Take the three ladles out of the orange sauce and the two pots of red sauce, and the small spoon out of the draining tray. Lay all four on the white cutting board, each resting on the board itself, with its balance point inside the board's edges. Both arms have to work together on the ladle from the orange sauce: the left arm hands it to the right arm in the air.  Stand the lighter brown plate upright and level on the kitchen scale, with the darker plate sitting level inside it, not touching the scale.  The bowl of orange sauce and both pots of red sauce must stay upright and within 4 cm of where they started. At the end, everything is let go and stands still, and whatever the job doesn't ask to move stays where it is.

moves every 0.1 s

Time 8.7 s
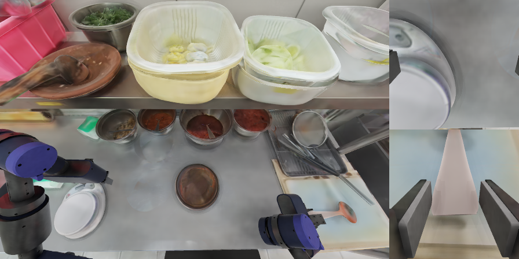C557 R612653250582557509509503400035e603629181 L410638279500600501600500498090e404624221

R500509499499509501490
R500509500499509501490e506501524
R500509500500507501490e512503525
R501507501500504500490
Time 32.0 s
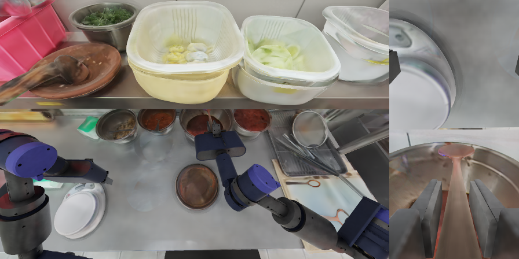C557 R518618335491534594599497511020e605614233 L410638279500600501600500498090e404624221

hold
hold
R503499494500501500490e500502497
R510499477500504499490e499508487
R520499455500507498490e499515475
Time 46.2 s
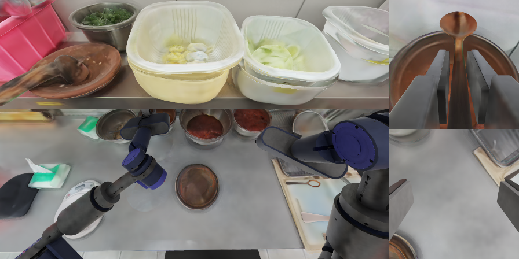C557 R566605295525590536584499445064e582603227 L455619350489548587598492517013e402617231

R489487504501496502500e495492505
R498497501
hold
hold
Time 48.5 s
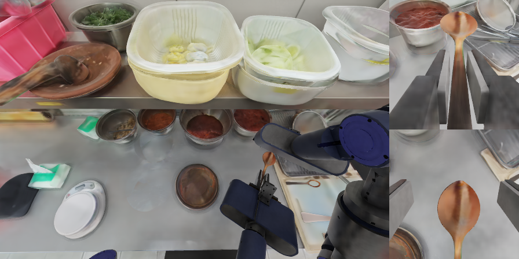C557 R565603295523590537585500447064e581601228 L555609279549543576585498447013e443621222

L501487505
L501487506
L501487506e502490516
L501486505e502489518
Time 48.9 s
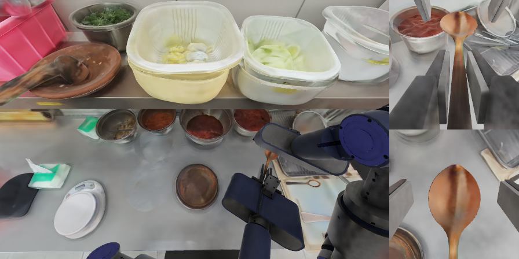C557 R565603295523590537585500447064e581601228 L555603282549543576585498447013e445618226

L500491504
L500498501
hold
hold
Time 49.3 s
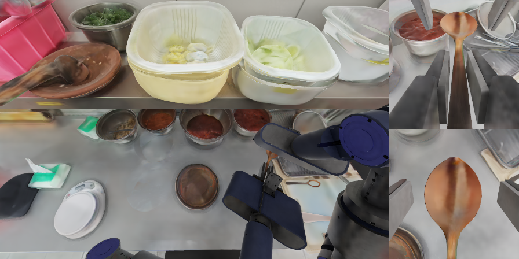C557 R565603295523590537585500447064e581601228 L555602282549543576585498447013e445617228

R500501500500500500460
R500501499500500500460
R500500500500500500460e509501509
R500500500500500500460e509501510
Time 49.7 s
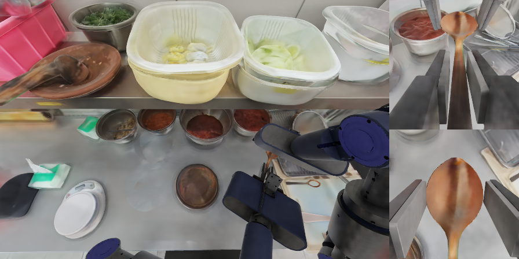C557 R564603295523590536585500447042e582601229 L555602282549543576585499447013e445617228

R502500500500500500460
R501500500500500500460
L500500500500500500517
L500500500500500500517
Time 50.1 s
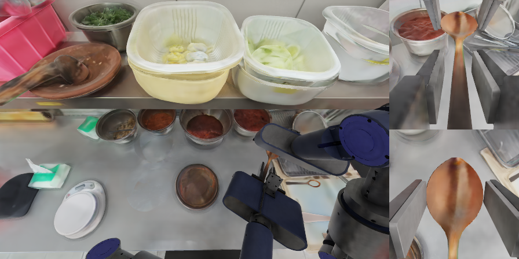C557 R565603295523590536585500447042e582601230 L555602282549543576585498447025e445617228

L500500500500500500507
hold
hold
hold
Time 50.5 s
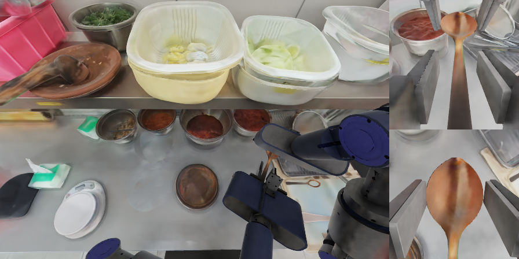C557 R565603295523590536585500447042e583601230 L555602282549543576585498447029e445617228

L498495498500500500515
L498490496500500500515
L498489496
L497489496
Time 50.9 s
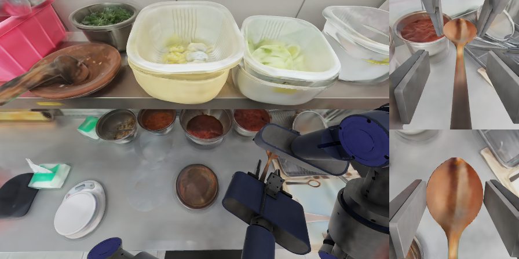C557 R565603295523590536585500447042e583601230 L554599281548543576585499447044e446616228

L497490496e501493510
L497490495e501492512
L499493497
hold
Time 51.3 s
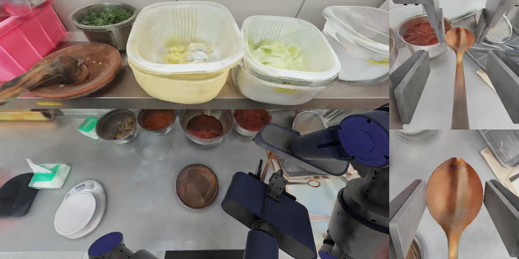C557 R565603295523590536585500447042e583601230 L553595280549543576585498447044e447614231

hold
hold
R506507500499502502490e503504497
R524525500497509505490e510515489
R549548497495519509490e520528479
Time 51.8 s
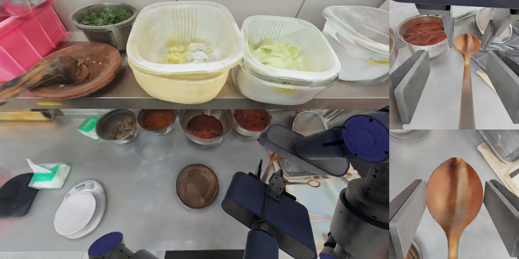C557 R572611295521593532579503439042e586606226 L553595280549543576585498447044e447614231

R574566489494527510490e529538468
R598578477493534509490e535542459
R613578464493538505490e539540453
R619570452495537500490e540535451
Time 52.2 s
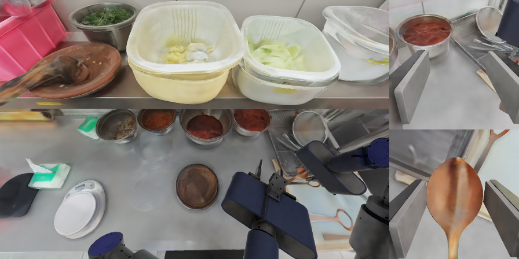C557 R614641284522597514538504408042e600621210 L553595280549543576585498447044e447614231

R612555445497533496490e537528452
R592537448497527495490e530519461
R557520466498516496490e519510476
R521507486499505498490e507504490
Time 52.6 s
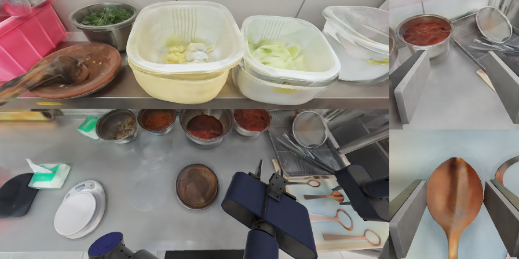C557 R647654267531595502506500400042e611629196 L553595280549543576585498447044e447614231

R503501497
hold
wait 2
R500505500500503500490
R501510499500505500490
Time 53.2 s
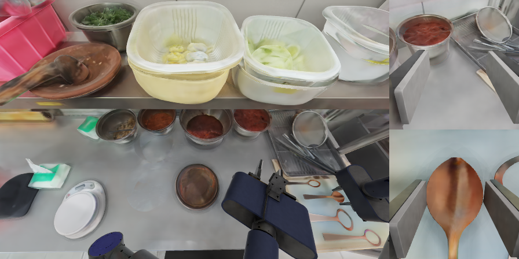C557 R647655267531595502504501400042e612629196 L553595280549543576585498447044e447614231

R500510499500504500490e512504497
R500510499500504500490e516505498
R501507500
R500505500
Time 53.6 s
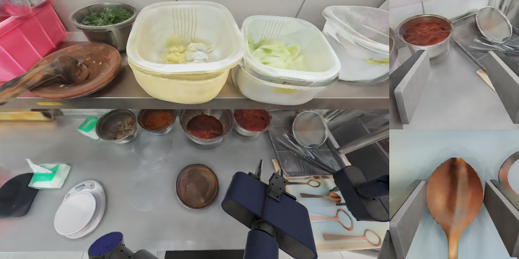C557 R647659267531595500499501400042e615630194 L553595280549543576585498447044e447614231

R500503500500500500516
R500501500500500500516e508502501
R500500500500500500511e508502502
hold
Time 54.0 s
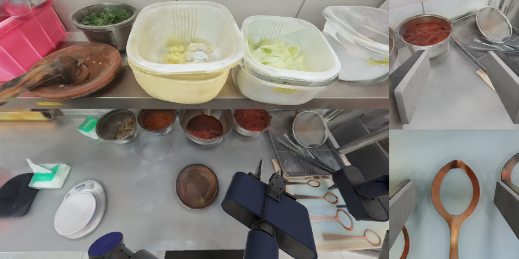C557 R647659267531595501499501400058e616631194 L553595280549543576585498447044e447614231

hold
hold
R500494500
R500488500
R500492500
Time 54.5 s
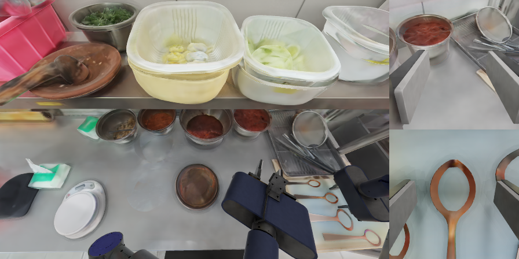C557 R647657266531595500499501400058e617631196 L553595280549543576585498447044e447614231

R500492501e511501507
R500488501e514501511
R501492501
R500492500
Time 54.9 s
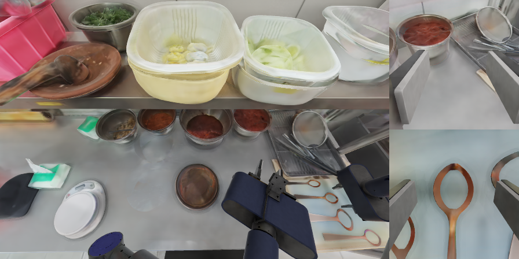C557 R647654266531595500499501400058e620631198 L553595280549543576585498447044e447614231

R500488500
R500492501
R500492500
R500488500e509499511
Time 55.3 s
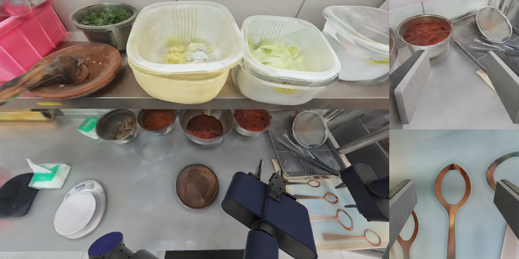C557 R647650266531595500499501400058e620631201 L553595280549543576585498447044e447614231

R500492501e509500509
R501497501
hold
hold
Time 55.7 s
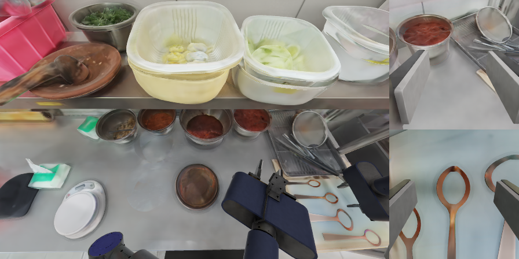C557 R647648266531595500499500400058e623630203 L553595280549543576585498447044e447614231

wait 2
L498502502499500500500e498501499
L493507505496499500500e496503497
L488513509492498500500e495505495
L481520513488497500500e493508491
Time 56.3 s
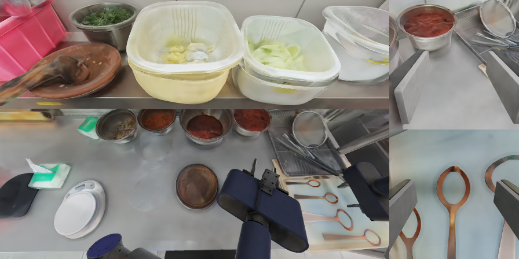C557 R647648266531595500499500400058e623630203 L551597281548547574585495448044e446615230

L475526515485497499500e490511488
L471532514482497498500e488513485
L467536512480497498500e487514483
L462539510478497496500e486515480
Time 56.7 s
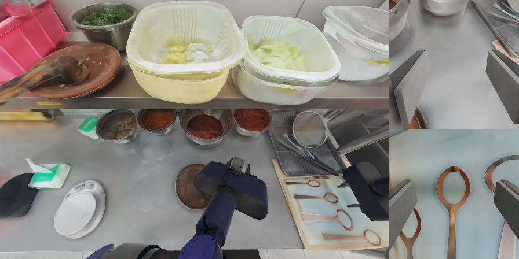C557 R647648267531595500499501400058e623630203 L537613288546567559587478457044e441621223

L460541505477497494500e485516477
L457540501476497493500e485516475
L457538496476498491500e485515473
L456535493478498488500e484515470
